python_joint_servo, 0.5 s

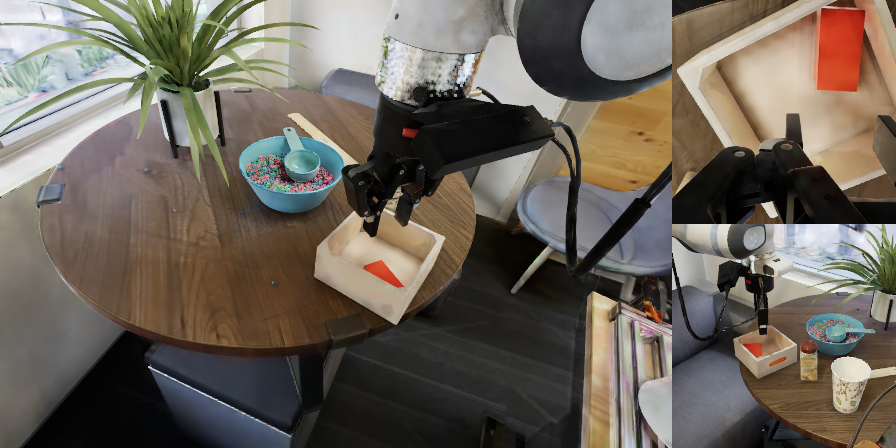R joints 13 1 7 -117 -2 117 49, 519 179 105, 0 -2 -100, 50 87 -2, 45. Camera 423 523 399, 33 -67 -66, -85 -51 10
arm.servo_j([0.219, 0.009, 0.123, -2.042, -0.038, 2.040, 0.861])
arm.gripper.move(0.045)

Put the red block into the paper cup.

arm.servo_j([0.223, -0.005, 0.131, -2.047, -0.013, 2.040, 0.858])
